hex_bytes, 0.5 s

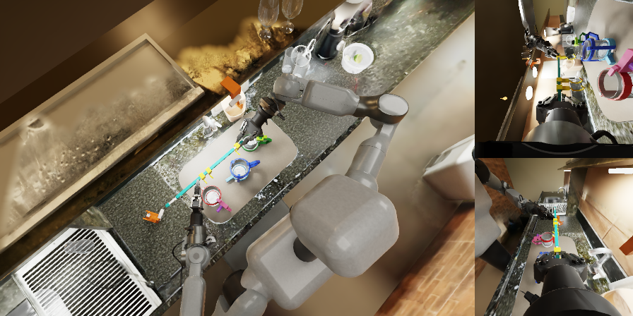R 4 1058 378, -57 65 -51, -67 -1 74, 22. L -158 1061 219, -1 1 100, -1 100 -1, 12. Camera 1272, 0 96 29, 100 0 0

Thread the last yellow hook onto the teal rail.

8677FB87C800800800FFF800800800800800800FFF
